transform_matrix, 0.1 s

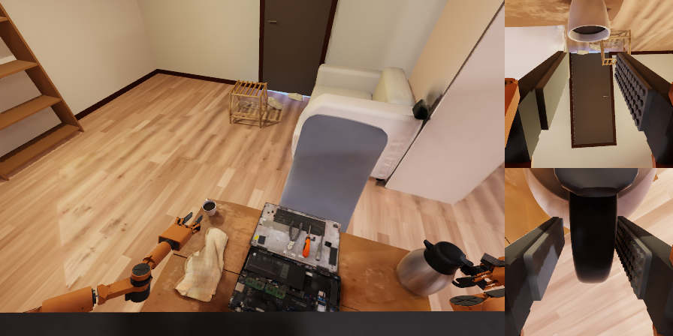R 309 -685 179, 20 17 -97, 64 -77 0, 36. L 565 243 134, 85 -23 -47, 29 96 6, 37. Base. Camera 55 1 928, 71 0 -70, 0 -100 0
right matrix: 0.743 0.639 0.201 0.309 0.616 -0.769 0.169 -0.685 0.262 -0.001 -0.965 0.179; gripper: 0.036
left matrix: -0.437 0.287 0.853 0.565 0.182 0.956 -0.228 0.243 -0.881 0.056 -0.470 0.134; gripper: 0.037
base: 0.000 0.000 0.000

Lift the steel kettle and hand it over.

right matrix: 0.742 0.638 0.204 0.316 0.616 -0.770 0.167 -0.680 0.263 0.002 -0.965 0.177; gripper: 0.000
left matrix: -0.435 0.288 0.853 0.565 0.183 0.956 -0.229 0.242 -0.882 0.056 -0.469 0.134; gripper: 0.038
